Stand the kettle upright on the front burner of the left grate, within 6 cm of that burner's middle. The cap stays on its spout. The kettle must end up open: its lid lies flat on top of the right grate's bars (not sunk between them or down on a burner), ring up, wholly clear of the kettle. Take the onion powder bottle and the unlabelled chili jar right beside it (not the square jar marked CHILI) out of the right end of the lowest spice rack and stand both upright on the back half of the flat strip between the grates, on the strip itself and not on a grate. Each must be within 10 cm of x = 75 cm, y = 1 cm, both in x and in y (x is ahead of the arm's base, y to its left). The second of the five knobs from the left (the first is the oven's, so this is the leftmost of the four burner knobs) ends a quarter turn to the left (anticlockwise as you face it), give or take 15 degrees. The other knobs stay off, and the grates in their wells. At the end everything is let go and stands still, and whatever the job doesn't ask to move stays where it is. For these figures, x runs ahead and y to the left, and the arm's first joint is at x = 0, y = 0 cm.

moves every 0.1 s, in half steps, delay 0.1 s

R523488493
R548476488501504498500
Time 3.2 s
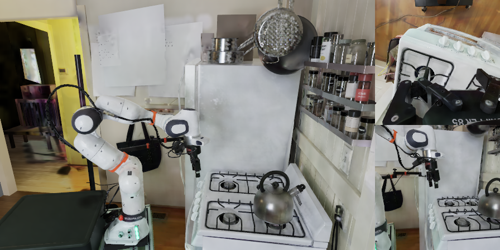C516 R512651539511599496483506598089e390567512

R590456476502506497491
R626438466502508497491
R654428458502510497487
R670424455503510499494
R678424454503510499489
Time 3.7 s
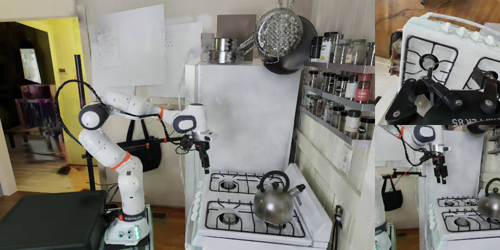C516 R526643535515599498489504599076e399562514

R681424453501508498494
R681426453500508500490
R678428454500508500494
R675436454500508500491
R672442452501508503500
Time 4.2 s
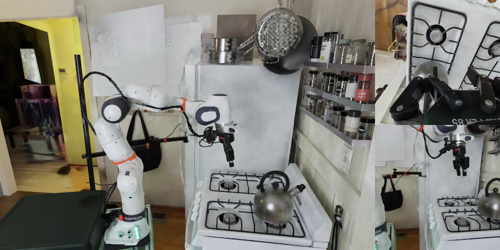C516 R556629528519598500496501600061e424556517

R672456452500506504495
R672464452500506504500
R670478455500504504500
R666488458
R642494466501502506500
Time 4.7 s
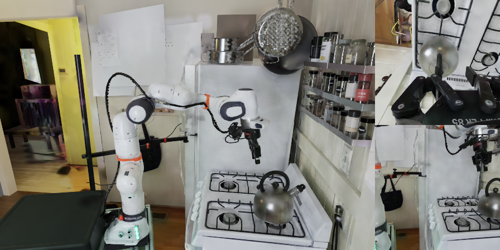C516 R585623519521598499501501600055e450557518

R620496474
R578494485
R546490494
R522486499
R507484500
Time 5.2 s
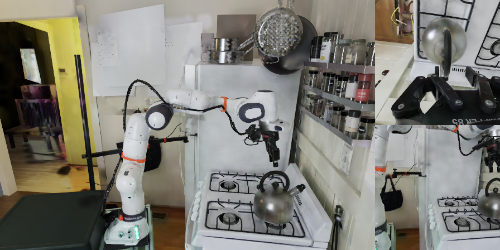C516 R602624515520598498503502600055e468564518

R502486501
R500490500
R500494500
hold
hold
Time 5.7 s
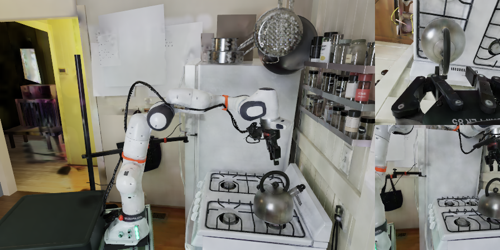C516 R603622515519598499502501600055e470564518

hold
hold
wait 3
R505522496
R510548492
R515572491
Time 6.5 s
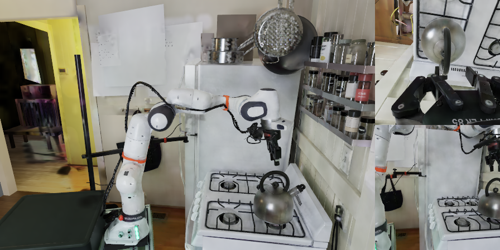C516 R603623515518598499502500600055e471565517

R520590491
R522590495
R518580497
R512554500501500494500
R506528501501500494500
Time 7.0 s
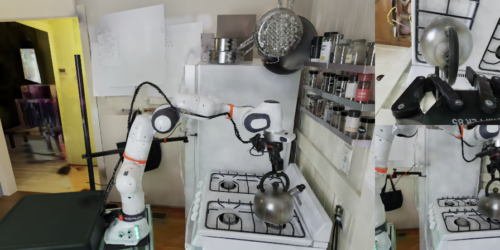C516 R606638514516599499502500600055e475567517

R502510501501500494500
R500502500500500493460
R500500500500500493460
R499502502500500493460
R494502501500500496460
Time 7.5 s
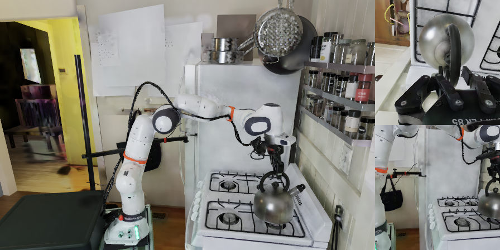C516 R607640514517598500502500600038e475568517

R492500502499500497467
R490498501500500500477
R492496502500500500484
R494496501500500500484
R499496502500500500484
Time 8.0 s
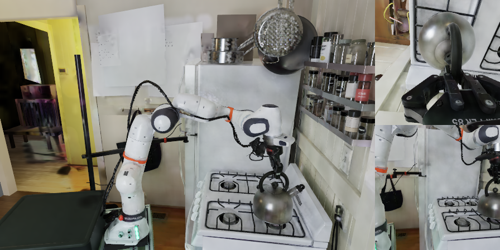C516 R607640514519598500502500600017e474567517

R501496503
R502496501
R502496501
R502496501
R502478501
R502458501
R502442501
R502428501
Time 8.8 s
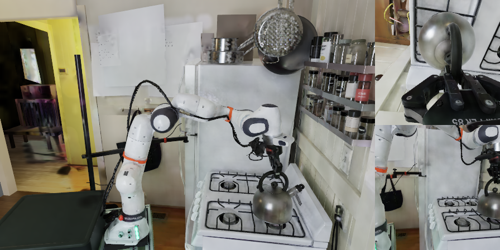C516 R606639514519598500502500600017e473567517

R503438502
R504454500
R506472501
R506482501
R506484501
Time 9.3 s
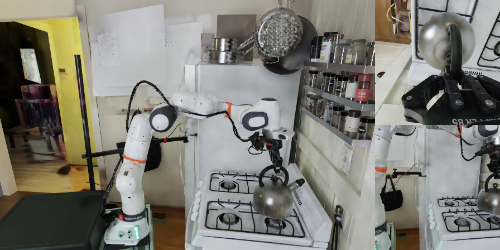C516 R606633514519598500502500600017e472566517

R507484500
R507486500
R510490499
R510498499
R508504498
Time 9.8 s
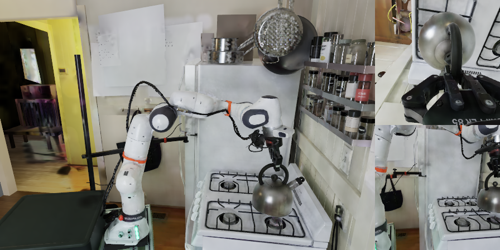C516 R606630514519598500502500600017e472566517

R507506500
R503506499
hold
hold
R498496499
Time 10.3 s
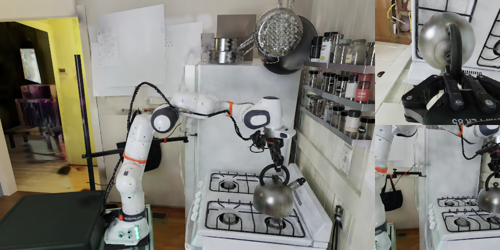C516 R607632514518598500502500600017e474567517

R498496499
hold
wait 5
R485498524
R475498548500504500490
R456498588500508500490
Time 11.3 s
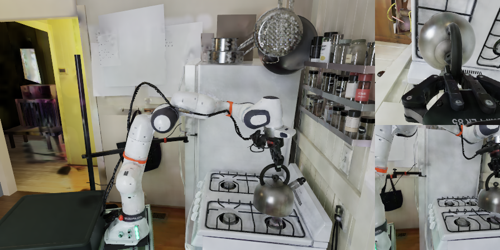C516 R607631515519598500502500600017e473567518

R436498620500510500490
R423498638497510501490
R416496641496512500490
R415498635495512497490
R417500628495514497490
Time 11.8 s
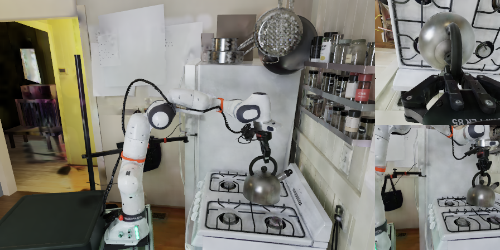C516 R598630539517599500508498600017e468564522

R420502624495514497490
R423502622496514495490
R425502623496512495490
R427502624496512495490
R428500625496512495490
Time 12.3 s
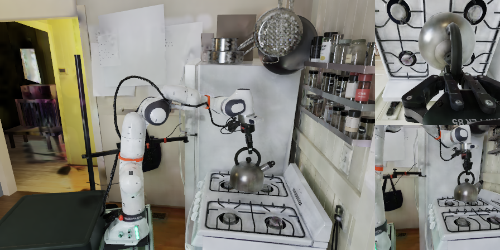C516 R585629566517599499515499599017e460561527

R430500623497512498490
R430500623497514498490
R431500622497514498490
R440512606495512497490
R451526592495510497490
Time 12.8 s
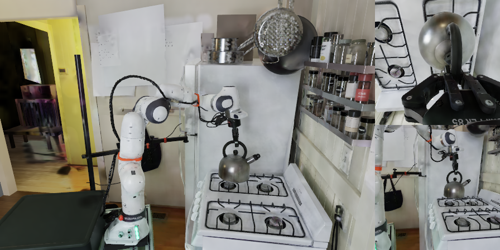C516 R572629592517598498522498597017e457560531

R474544552495506497490
R493560522496504500490
R507560500
R515554495
R514536497499500494490
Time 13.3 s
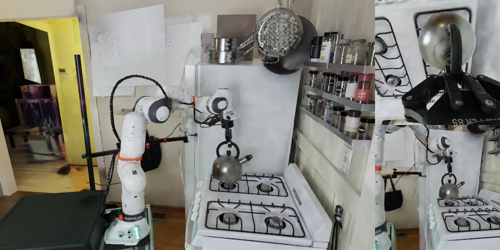C516 R566636601515599495526501597017e458561534

R513520499500500493490
R510510499500500493490
R510506499500500493490
R509506496500500493490
R509506496500500493490
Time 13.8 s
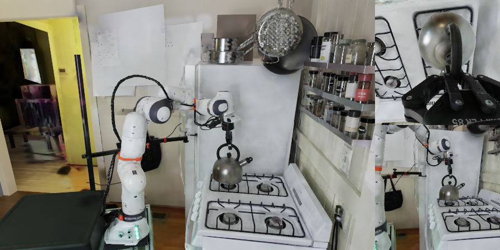C516 R566639601515599495526501597017e459562534

R507506497
R502504497
R499502497
R498498496
R498496496
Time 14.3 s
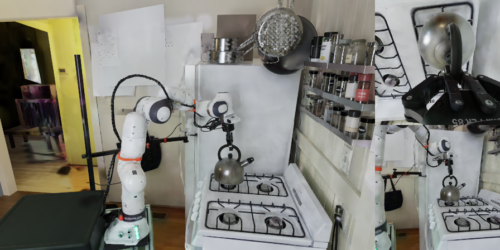C516 R568640601518598495526500597017e459561534

R498494496
R497496498
hold
hold
hold
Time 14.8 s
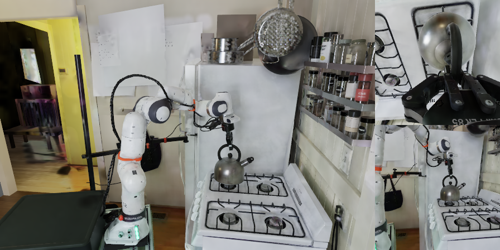C516 R567639601518598495526500597017e458561534

hold
hold
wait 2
R502500501500500500534
R502500501500500500534
R502500501500500500533
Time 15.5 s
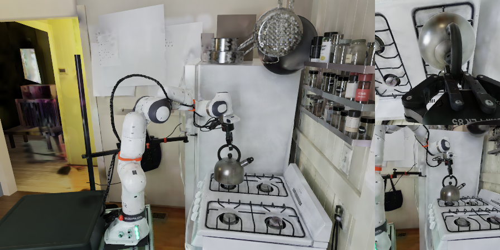C516 R567639601519598495526500597021e458561534

R500506500499500502524
R500514500498500503515
R500518500498500503505
R500518500
R500516500
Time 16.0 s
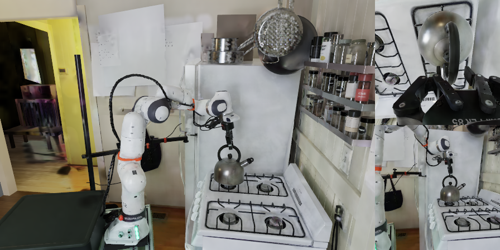C516 R567638601520598496526499597050e457561533

R500510500
R500504500
hold
R500496500
R500496500
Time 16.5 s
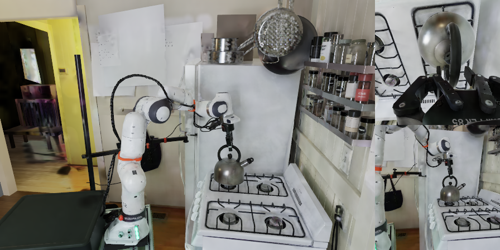C516 R567640601518598495526500597050e458561534

R494466501
R490436501
R495398478499500494500
R502370456497500489500
R522370412494500480500
R542382377490498475500
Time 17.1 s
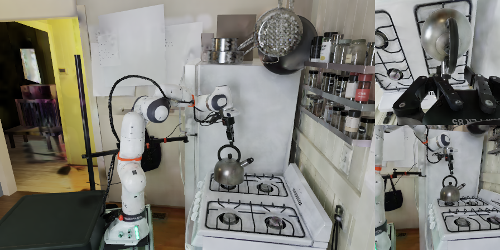C516 R569627598522597494527499596050e456560532

R557400354489498472500
R562416345489496469500
R564424346490496468500
R563428351491494466500
R559426353491494466500
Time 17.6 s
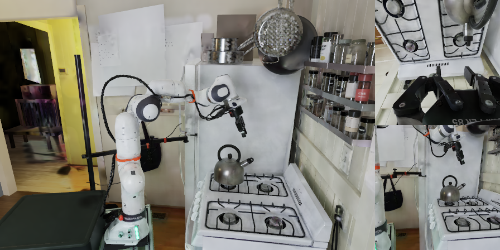C516 R582607571540591487529501596050e448557526

R559426353489494465500
R558424355490494463500
R559424357490492463500
R561424359489492465500
R561424359489492465500
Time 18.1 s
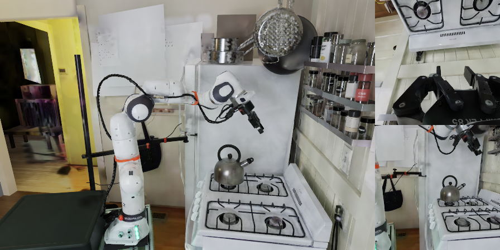C516 R596591543559578481530500595050e444556521

R562424360489494465500
R564424361489494465500
R567422363486494465500
R573420364486494465500
R583418368486496465500
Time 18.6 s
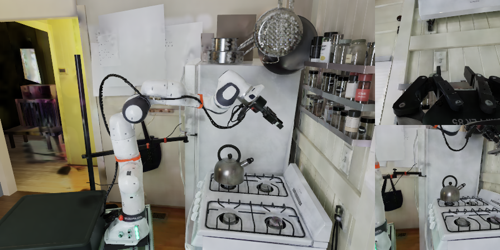C516 R608576514575562477530499595050e444556517

R594414370486496463500
R602410371486496463504
R609408372486496463500
R611406376486496465506
R611404380486498465500
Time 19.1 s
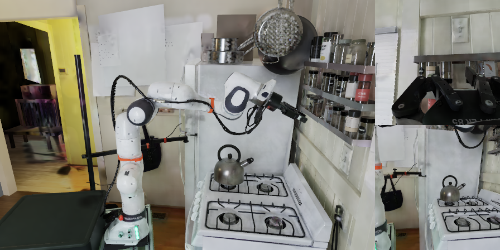C516 R622561488586543473530499595054e453558514

R599416402489498469500
R586428419488498474500
R563450452493498481500
R543466477494496487500
R527476495496496491500
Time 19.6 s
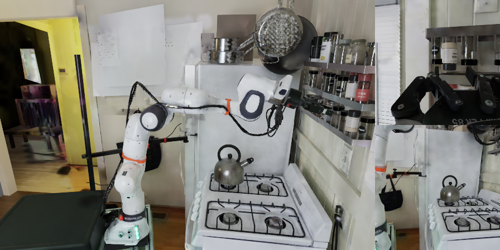C516 R635550471591529470531500595056e468564511

R516482501497496493500
R512484500499496494500
R510488499499496494500
R508492498
R507496497
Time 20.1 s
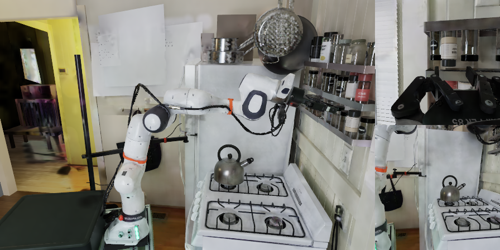C516 R637548471592526471530500595056e470565511

R504500498
hold
hold
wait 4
R521508497501500503493
R543516492501500503493
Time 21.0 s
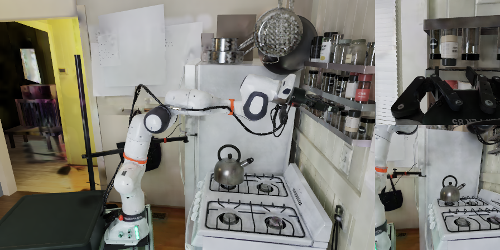C516 R638547471593525472529500596056e472566510

R566520485501500503494
R582522478
R583516477
R580506477
R566498482
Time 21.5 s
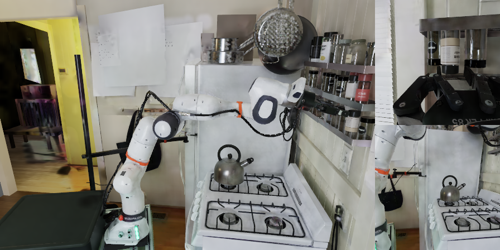C516 R647551469593526473529500596049e482573508

R552494485
R534494491
R521494497
R512496500
R507498504
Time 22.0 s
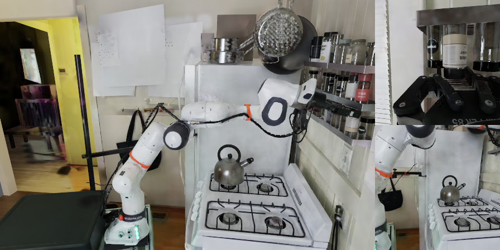C516 R655551466593525472529500596049e491582505

R502500504
R502500504
R501500503500500504460
R501500503499500502460
R501500503500500500460
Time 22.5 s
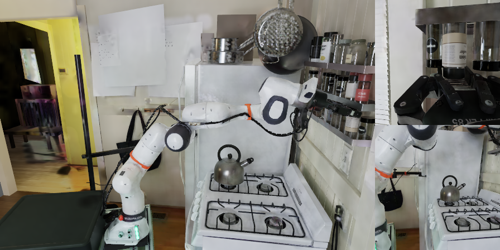C516 R655550466592526472529500596045e493584505

R500500500500500500460
R500500500500500500460
R500500500500500500460
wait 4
R496498502500498493490
R491496504497496486490
R485494505497494479490
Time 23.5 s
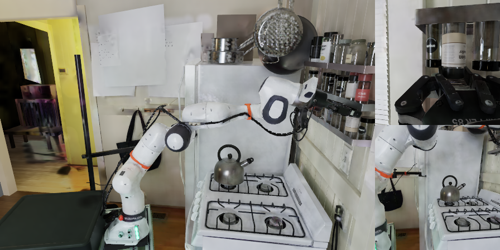C516 R655550466592526472529501596043e493584505

R479494508497494475490
R471496508497492475490
R463498510497492475490
R458500511498492477490
R453502511497494479490
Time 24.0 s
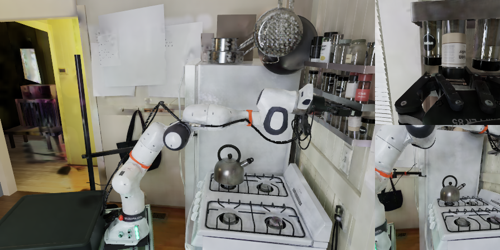C516 R655549466596509475525499597043e491582505

R451506514497494479490
R453508515497496479490
R453510515497498479490
R453510515497498479490
R453510515495500478490
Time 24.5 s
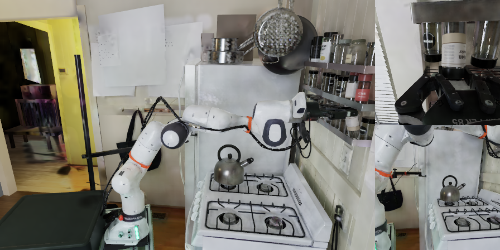C516 R651548467597493478522497597043e489580505

R452508512495500478490
R450498511496500483490
R450486511497500486490
R450472509498500492490
R447464509
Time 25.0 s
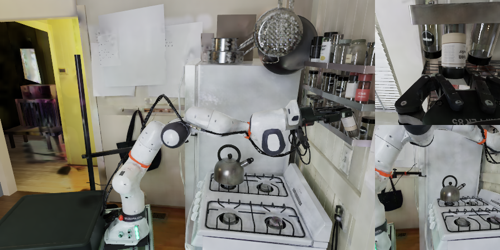C516 R648548468596481479521497598043e489579506

R440458512
R433456512501502503490
R419472515502502515490
R414490517504502524490
R422504515505502527490
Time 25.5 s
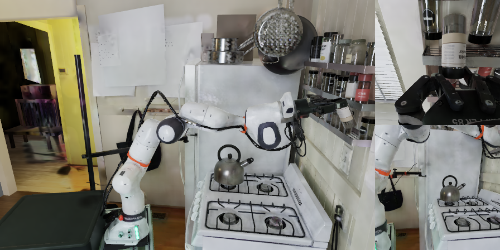C516 R641539469595479478522497598043e483575507

R420516514506502535490
R424526511508502543490
R434528511507502538490
R435526509508502536490
R440528509506502532490
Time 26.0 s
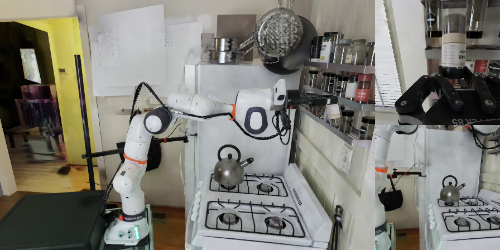C516 R634538471597497477523499597043e471566510

R445530505507502530490
R447528505505502529490
R454526502505502522490
R454524502503502521490
R454524502502504523490
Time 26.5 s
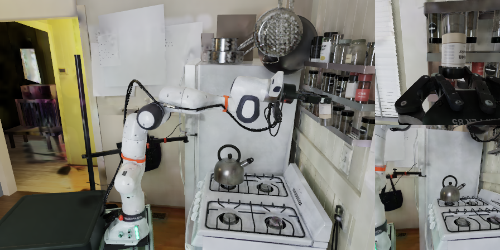C516 R629539472596513476524499597043e464562512

R457524501503504521490
R461520502505502515490
R465516499505502510490
R471518498505502508490
R475518498504502505490
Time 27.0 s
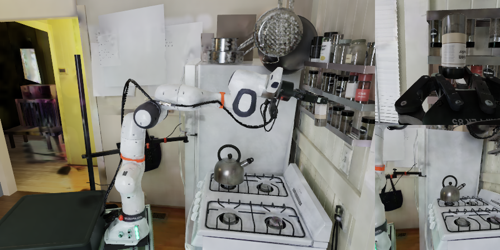C516 R627539472595521475525501597043e461561512

R475518498
R475516498
R477516500
R481516500
R487514501
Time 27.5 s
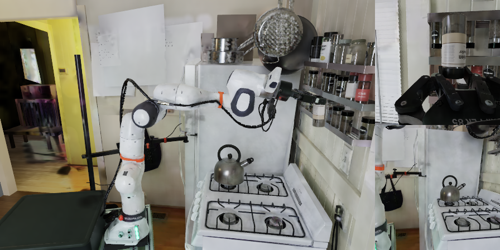C516 R625540472594522475526500597043e459560512

R494512501
R500506500
R504502500
R506498499
R506496499
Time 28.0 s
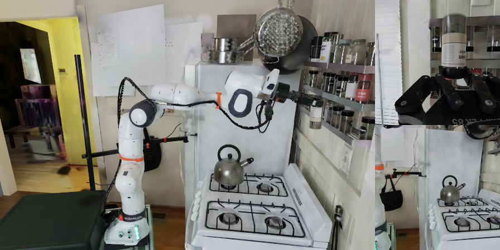C516 R623542472594523475526500597043e457559512

R506496499
R506496499
R506496499
R506496499
R506496499
R506496499
R506512520500496507490
R507528542503492518490
R509556579504484531490
R507572609505476536490
R510588627504462535490
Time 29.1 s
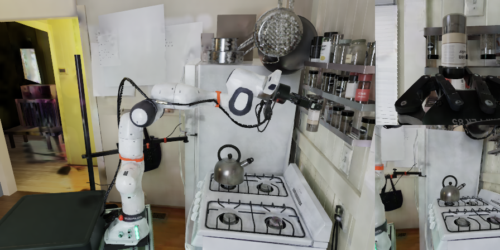C516 R624548478592533478523500597043e457559513

R513596633502454530490
R514600624501448522490
R518604615499444513490
R522610608497442508490
R524612605497440505490
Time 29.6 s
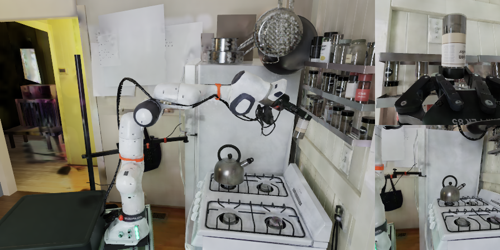C516 R627565502588548506493499600043e458560515

R526616606497440501490
R526618606498438499490
R525622603500442496490
R524624600503446492490
R522628592505452489490
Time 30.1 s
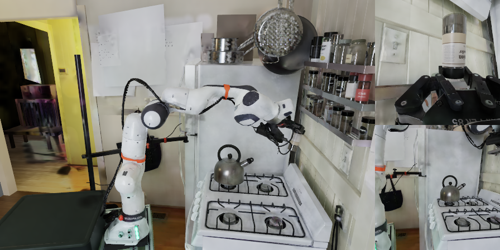C516 R631587525577550539456499590042e465563516

R521632587507458485490
R516638576510468480490
R509644569513474480490
R502648560516482479490
R496650552516486479490
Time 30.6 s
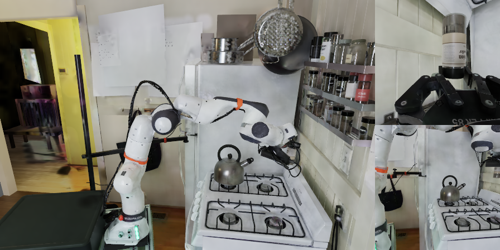C516 R635613543569540560435499576042e475568515

R494648539514490481490
R494648529511492483490
R495644516507496488490
R496640507506498490490
R497634498504500493490
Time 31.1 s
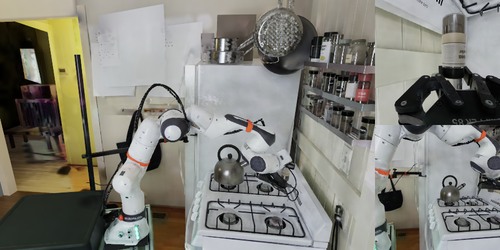C516 R634641552567529568429499571042e484575513

R497630493
R497620489
R499610490
R499584490
R501562491
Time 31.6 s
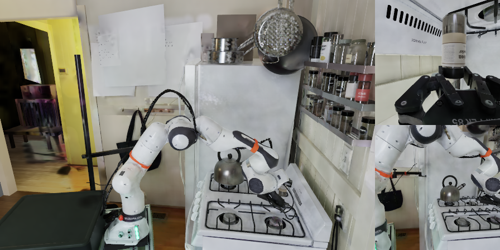C516 R634664552567528569428500570042e492582511

R504542490
R506530490502504497490
R506520490502504497490
R506512490502506497490
R505508489501506498490
